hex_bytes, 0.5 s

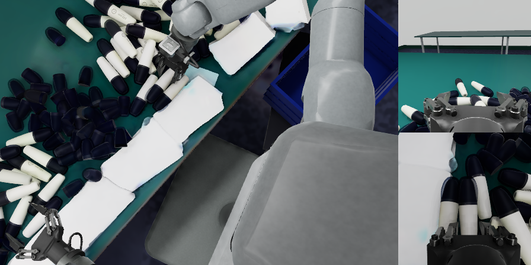R -100 1183 359, -26 94 -24, -79 -7 61, 43. L -435 993 -50, -81 27 53, 55 1 84, 89. Camera 1210, 0 99 16, 100 0 0

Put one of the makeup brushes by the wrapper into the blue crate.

8068018118098057E9FFF800800800800800800000
